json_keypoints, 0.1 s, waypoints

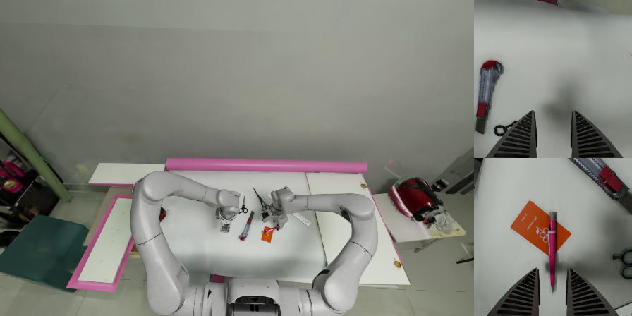R 446 -185 41, 5 -11 -99, 93 36 1, 41. L 435 118 122, 27 14 -95, 3 99 15, 53. Camera -101 58 1227, 66 0 -75, 3 -100 2
{"right": {"points": [440.4, -171.6, 160.0, 418.0, -195.8, 40.8, 474.5, -173.9, 41.1]}, "left": {"points": [402.6, 101.4, 236.2, 435.7, 154.4, 127.4, 433.7, 82.3, 116.2]}}

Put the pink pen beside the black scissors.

{"right": {"points": [439.2, -171.0, 143.9, 416.1, -195.8, 24.8, 473.4, -173.1, 24.9]}, "left": {"points": [403.0, 100.8, 236.6, 436.0, 154.1, 127.9, 434.0, 81.3, 116.6]}}
